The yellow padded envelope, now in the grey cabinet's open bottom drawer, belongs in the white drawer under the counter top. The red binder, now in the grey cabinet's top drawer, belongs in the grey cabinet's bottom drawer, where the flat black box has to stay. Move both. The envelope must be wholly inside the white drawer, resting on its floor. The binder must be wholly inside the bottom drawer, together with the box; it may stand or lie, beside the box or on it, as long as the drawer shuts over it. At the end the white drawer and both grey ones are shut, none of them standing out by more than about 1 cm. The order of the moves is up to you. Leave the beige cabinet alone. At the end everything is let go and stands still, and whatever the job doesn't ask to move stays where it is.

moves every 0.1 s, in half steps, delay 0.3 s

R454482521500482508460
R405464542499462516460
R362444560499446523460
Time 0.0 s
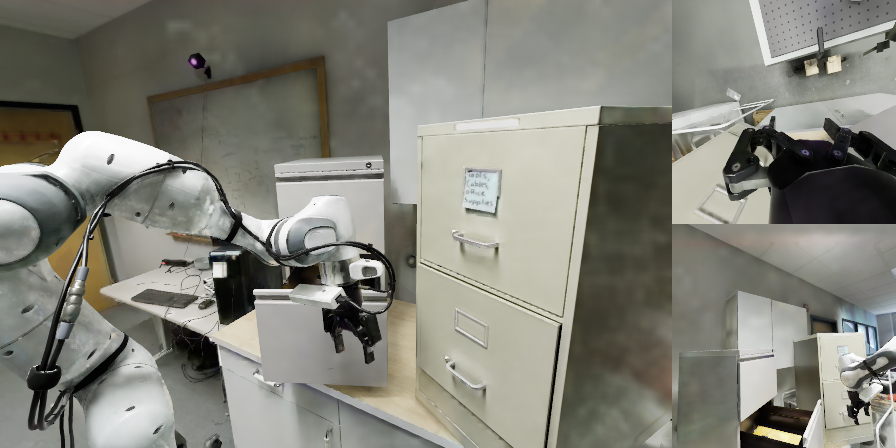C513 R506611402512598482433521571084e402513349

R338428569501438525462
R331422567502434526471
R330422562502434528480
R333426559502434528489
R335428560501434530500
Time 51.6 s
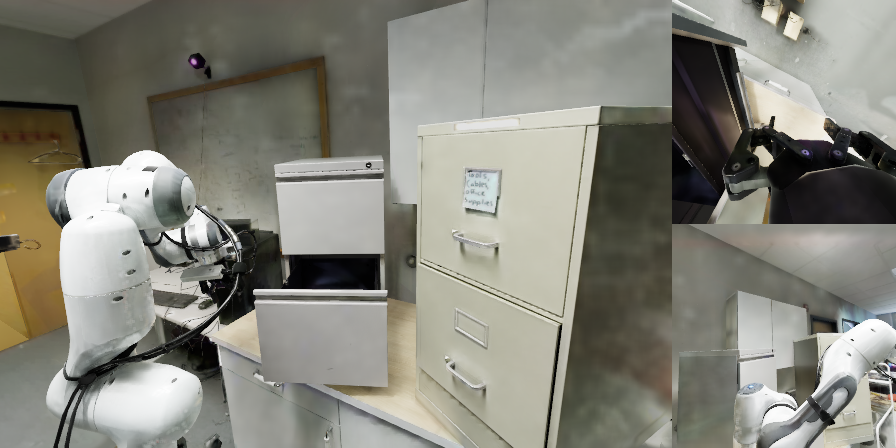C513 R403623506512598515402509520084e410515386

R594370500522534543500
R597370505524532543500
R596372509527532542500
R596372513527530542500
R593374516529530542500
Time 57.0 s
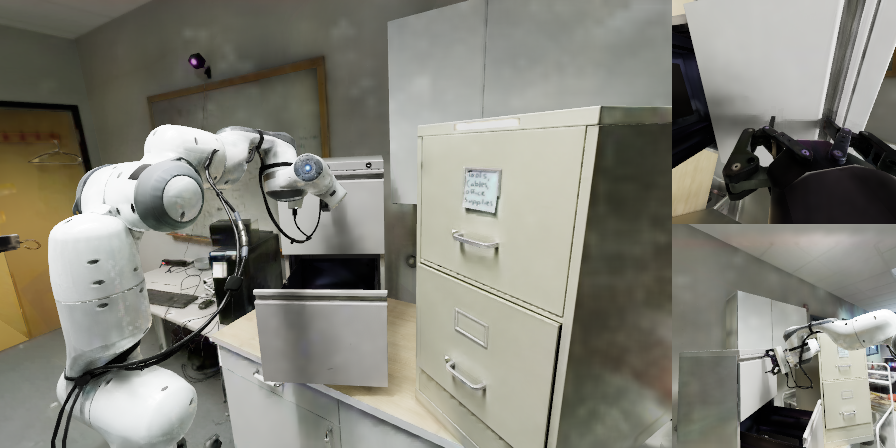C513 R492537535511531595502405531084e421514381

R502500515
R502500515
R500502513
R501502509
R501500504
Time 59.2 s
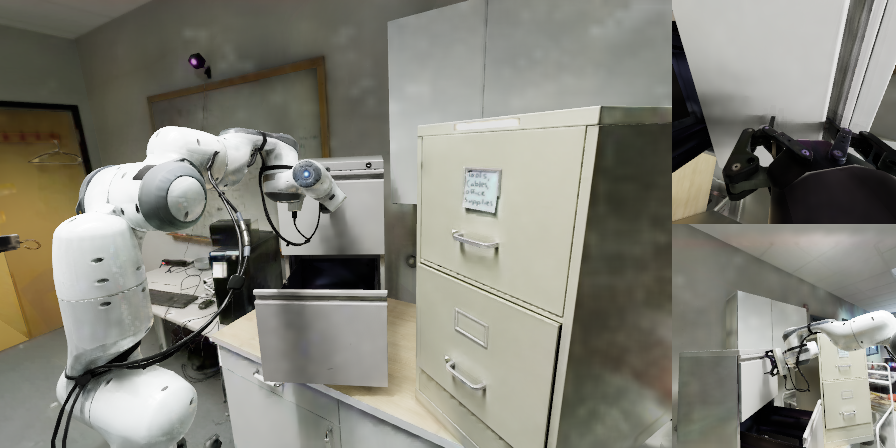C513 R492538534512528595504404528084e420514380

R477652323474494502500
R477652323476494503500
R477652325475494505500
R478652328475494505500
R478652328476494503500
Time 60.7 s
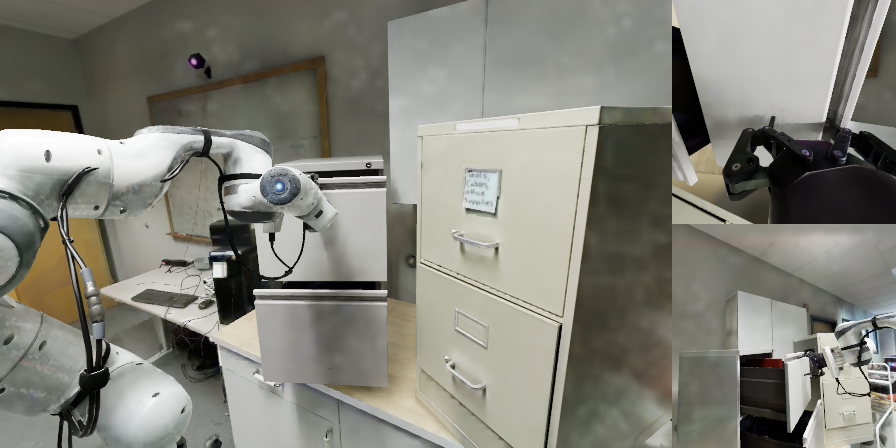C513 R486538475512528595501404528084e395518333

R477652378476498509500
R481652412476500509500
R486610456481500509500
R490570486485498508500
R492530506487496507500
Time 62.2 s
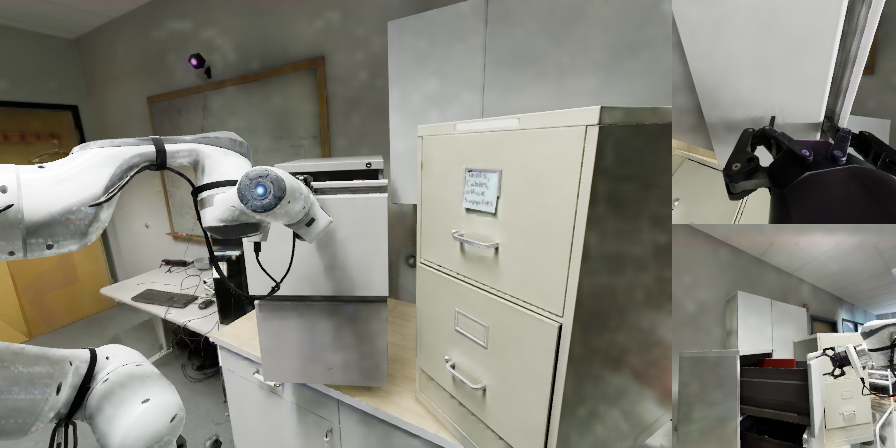C513 R484538454513530595503404529084e382528321

R491496501
R491496501
R492496500
R492496500
R494496498
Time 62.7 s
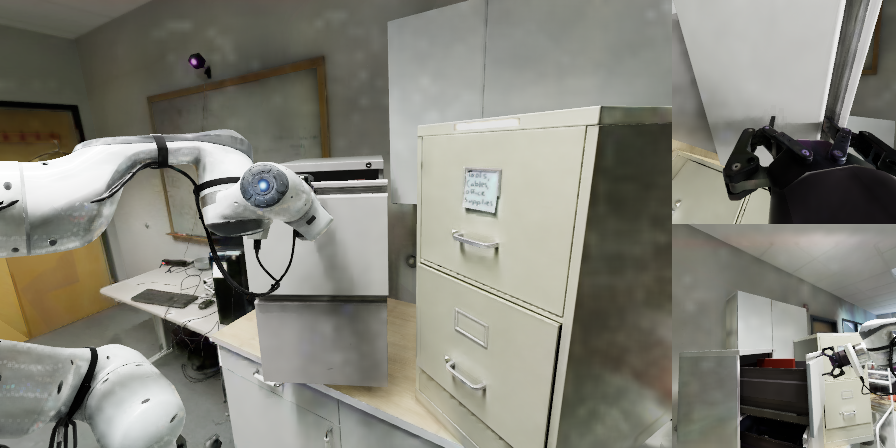C513 R484538454512531594504405531083e383527322

R496496499
R496496499
R496496499
R496496499
R496496499
R496496499
R496496499
R497496497
R499496497
R499496497
R501496498
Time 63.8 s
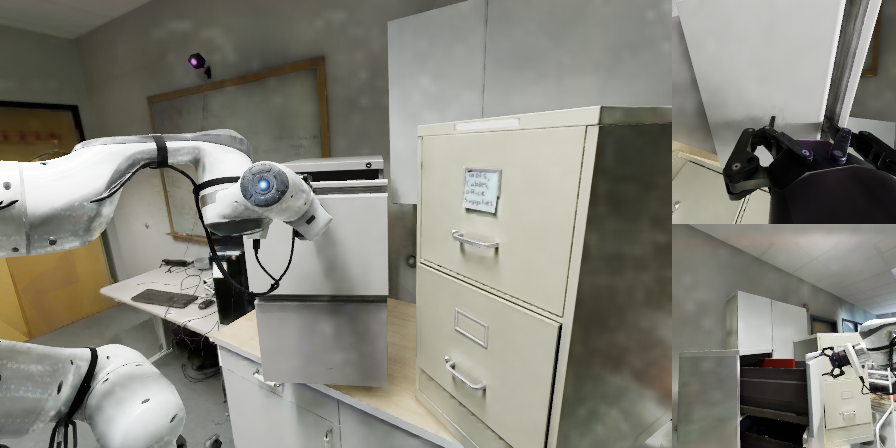C513 R483538455511531594504405531083e382528322

R501496496
R503496497
R503496497
R500490473
R498484447
R501458437498506512477
R508436433494512525477
R518414447489520543480
R536422465480526557489
R552434489474530565500
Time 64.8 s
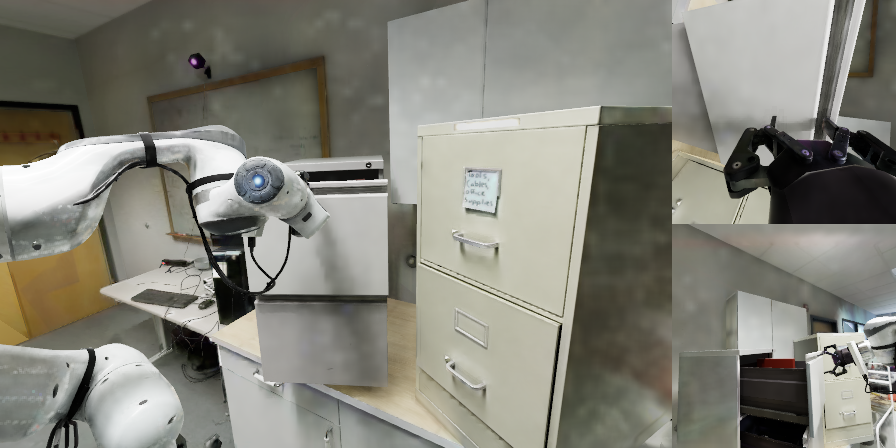C513 R481532450510529595505404529076e379529321

R565444506470532570500
R582462527469536572500
R594476542471538575500
R603500559471540573500
R609516574471542573500
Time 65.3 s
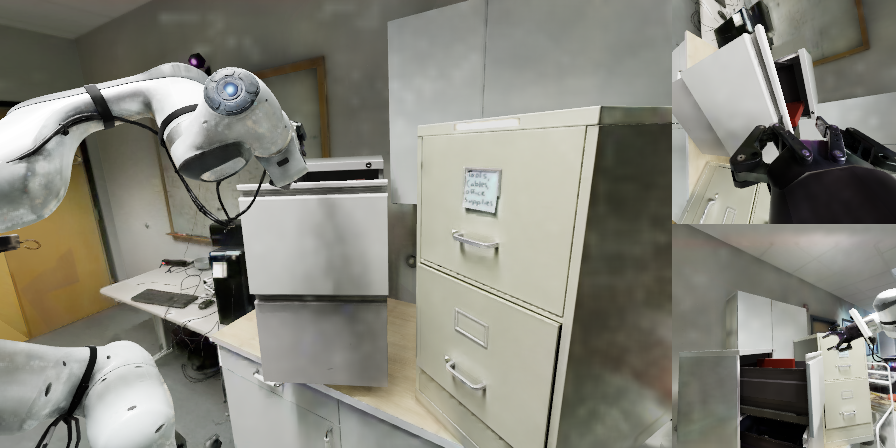C513 R478508444511536592538412530060e375528328

R613536587472546571500
R616550599474548570500
R616560605474548570500
R617564608475550568500
R619566608475550568500
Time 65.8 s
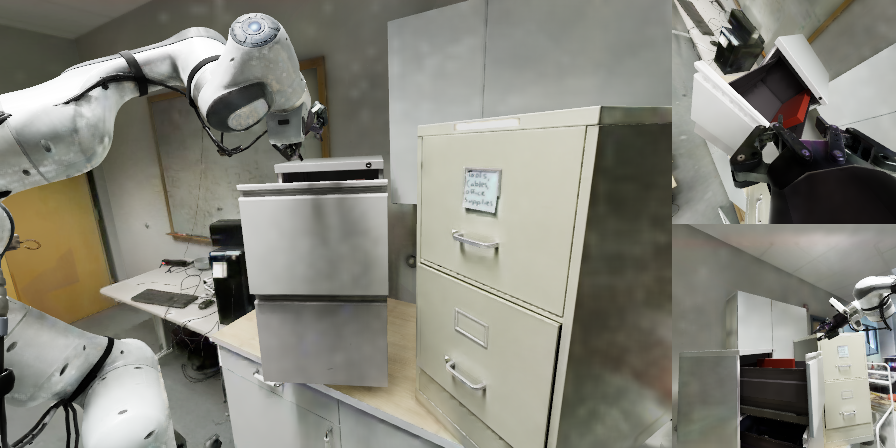C513 R486500458512552585578442524060e386517345

R620564606477550566500
R620564606477550566500
R622564607477550566500
R605558572480538550500
R590550540486524533500
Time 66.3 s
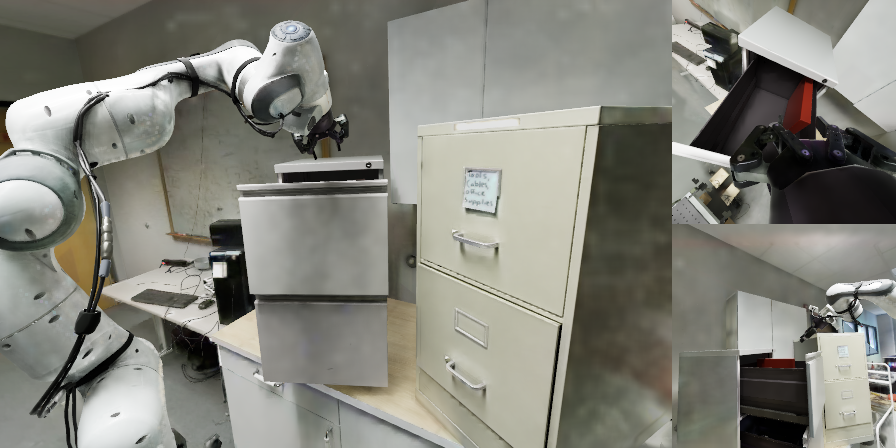C513 R495503477511563577597475506060e400512359

R576546511490514518500
R563544492490512512500
R554546487489510507500
R550550486489508507500
R544548493492506506500
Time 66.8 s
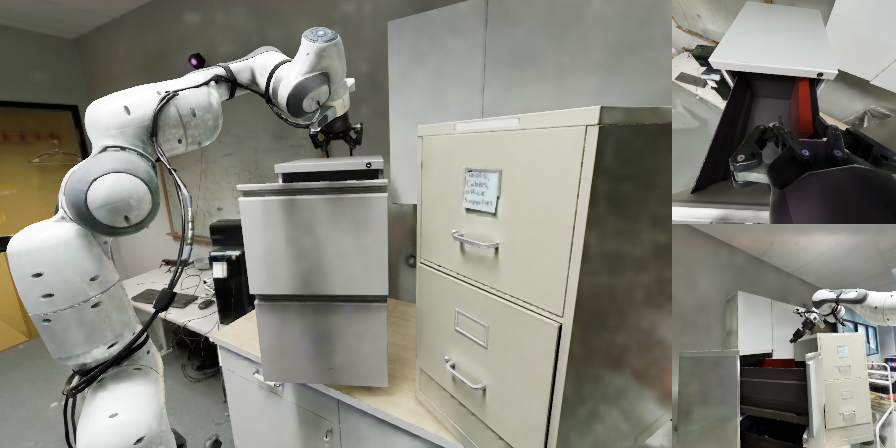C513 R503505490508568573600497492060e417512370

R532536497494504505500
R516520501
hold
R494494500
R492492498
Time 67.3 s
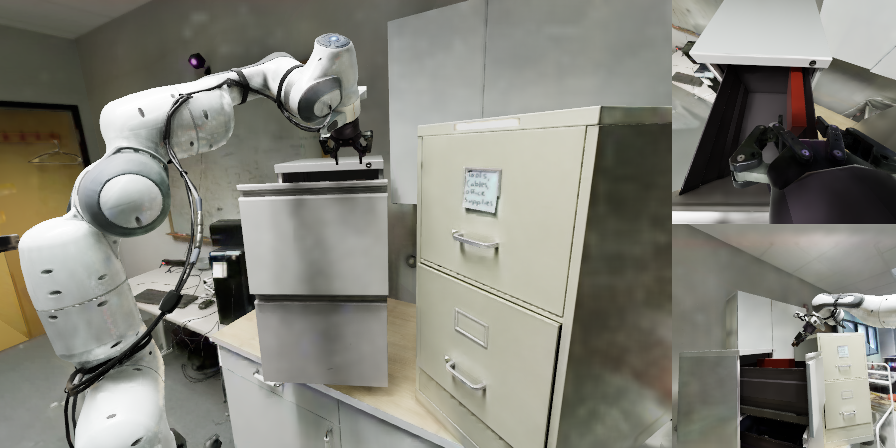C513 R510512489508572569599500488060e419512371

R493496496
R495500494
R495502494
R497504495
R497504495
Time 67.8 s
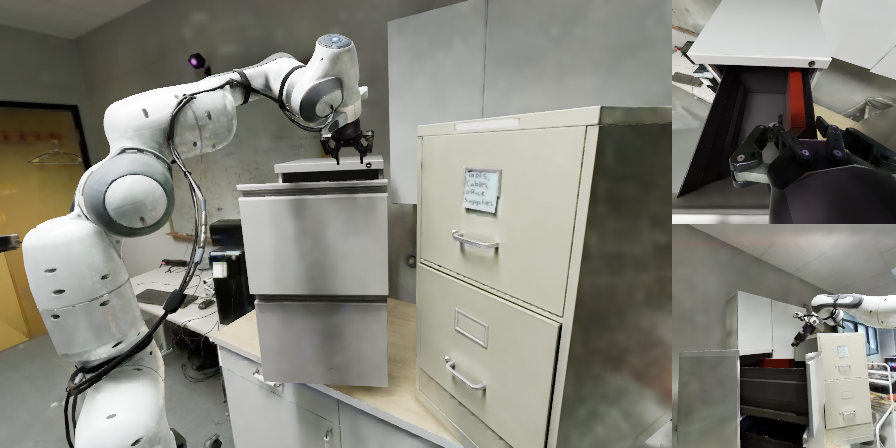C513 R509511489508572569599500488060e420512372

R499504496
R499504496
R509526532
R519544569
R528560605500498500500
R536568633
R540566636
R541558630507498498500
R535546609507498498500
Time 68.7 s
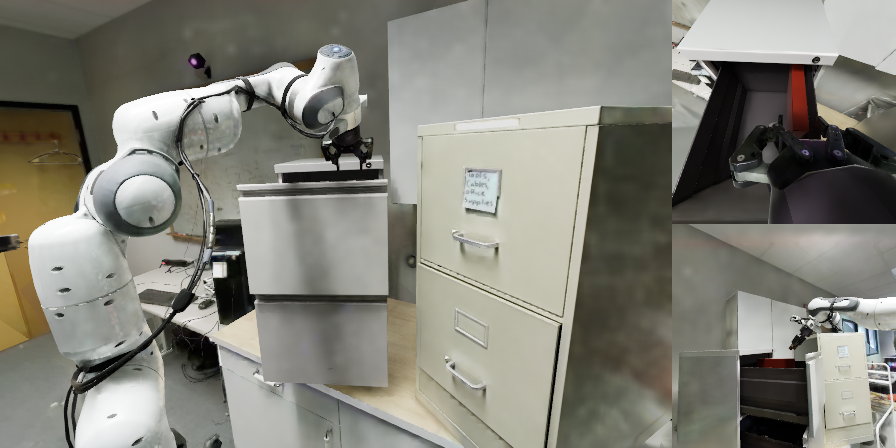C513 R510519497507574567599500489060e423513375

R529540595507500498500
R523534582507500498500
R518534577507500498500
R515528565507500498500
R515522559507502498500
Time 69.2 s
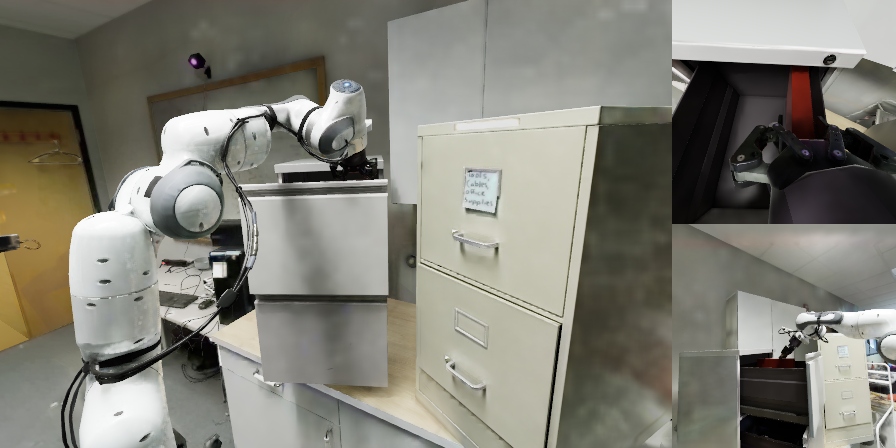C513 R514531512507574567600500490060e432516382

R513510546505502497500
R512500537
R509492530
R509488526506500500500
R509490526506500500460
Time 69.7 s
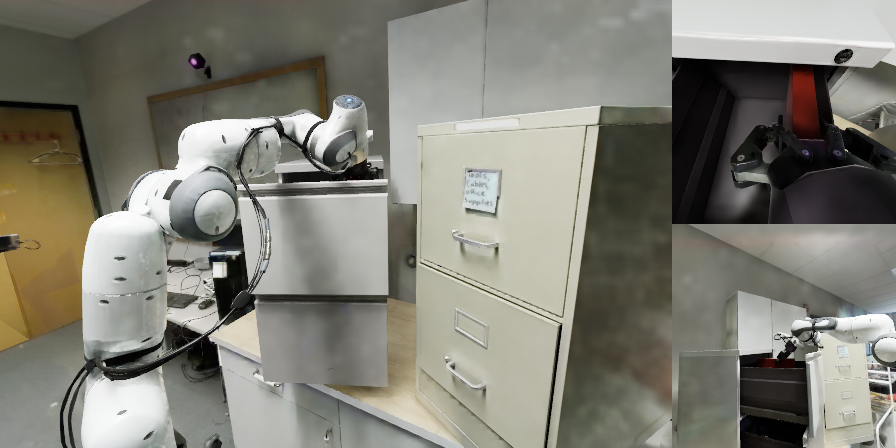C513 R515537519507574567600500490060e435518386

R509492526506500500460
R507494523506500500460
R505496518504500499460
R502498513502500501460
R500498508502500501460
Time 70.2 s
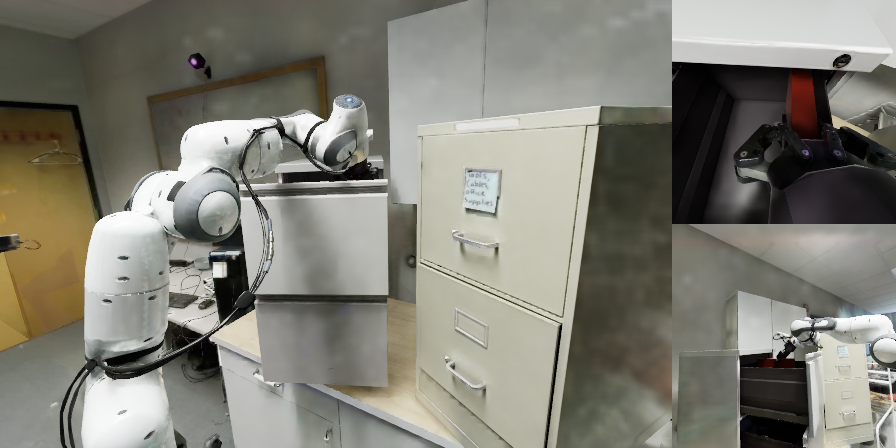C513 R516537520507573568599500490045e436519386

R499498504500500500460
hold
hold
hold
hold
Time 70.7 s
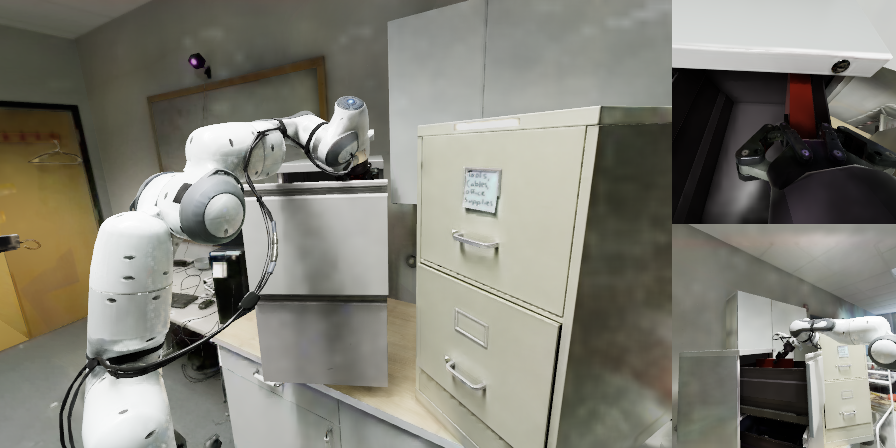C513 R516536522507572569599500490042e437520388

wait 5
R498482493
R497468484500502500490
R487464460
R480460435
R469466403
R459472376
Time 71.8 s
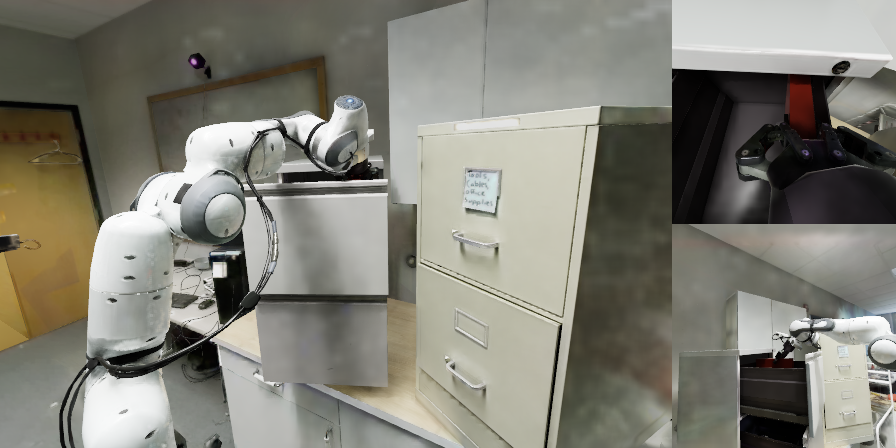C513 R516536522507572569599500490041e436519387

R450482357
R445488347
R442494344
R439498345
R441492379
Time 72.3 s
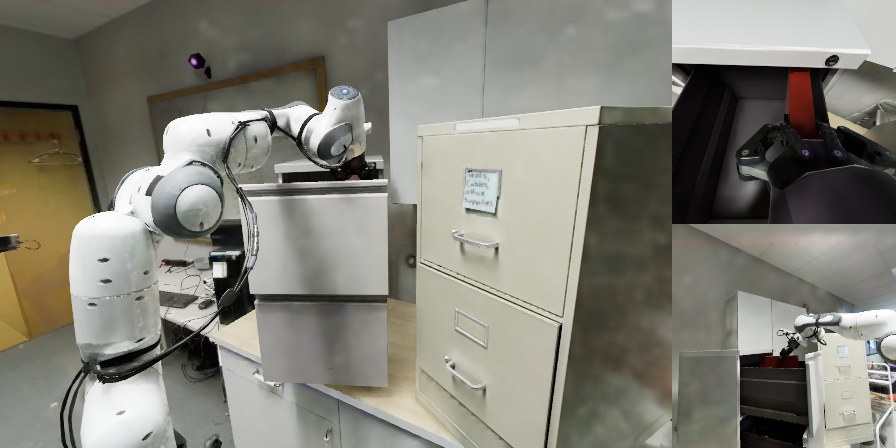C513 R513531512508572568599500488041e430516381

R443484415
R437434447503498484490
R433388467501496471490
R425350477499496456490
R422330482498498445490
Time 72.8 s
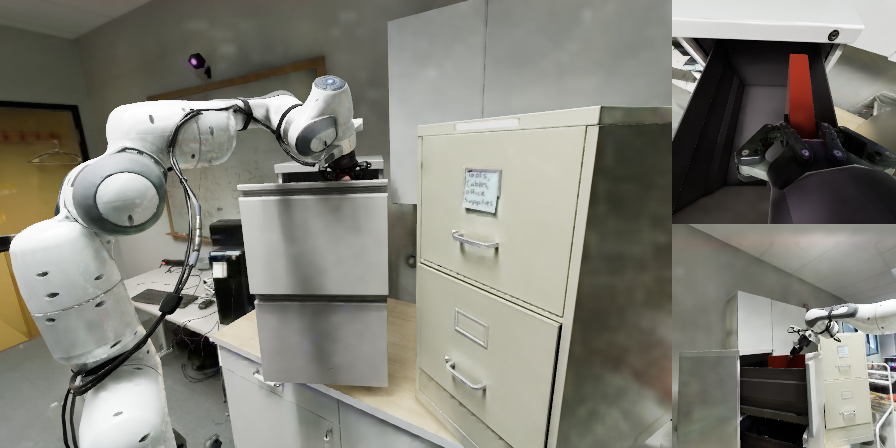C513 R505529494509573567599499488042e414512370

R418328489496500438490
R420336496496502432490
R422342501495504427490
R427346507496502425490
R435358493497502428490
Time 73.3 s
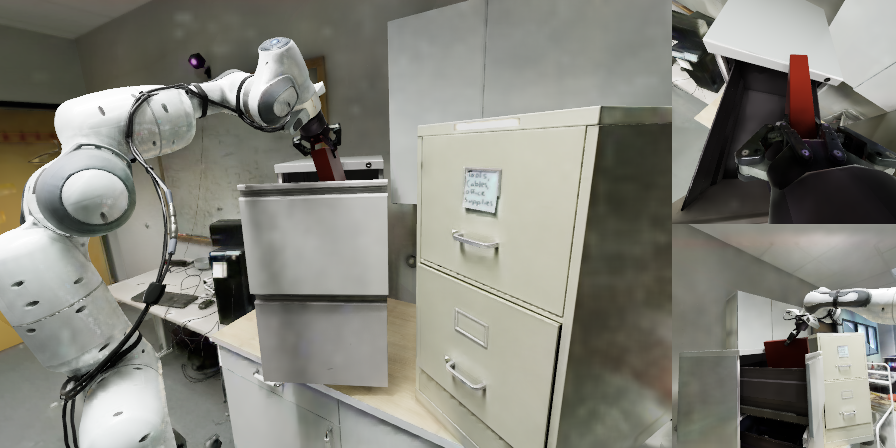C513 R490501495530569566594466492041e405511366

R446366479496504432490
R463392438497504443490
R475414406498506453490
R489444359496506467490
R503470323495506475490
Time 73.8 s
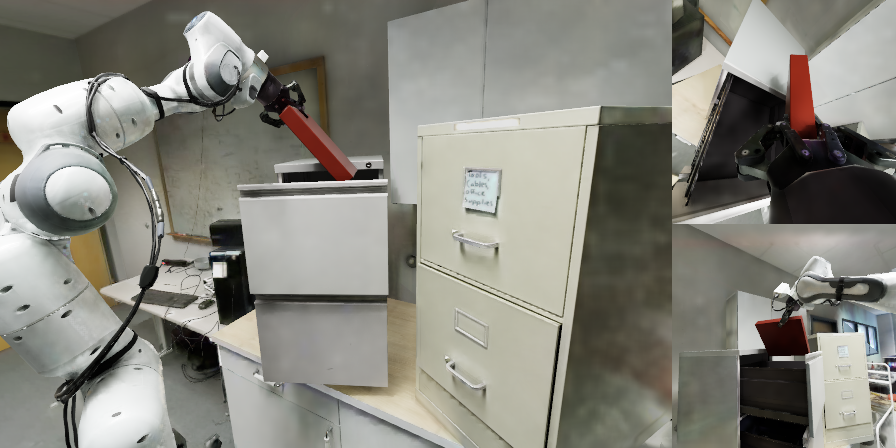C513 R475478497553554565575434493041e397512364

R506492297495504484490
R500508284495502490490
R493518280495500494490
R488522283495498494490
R484524288495498496490
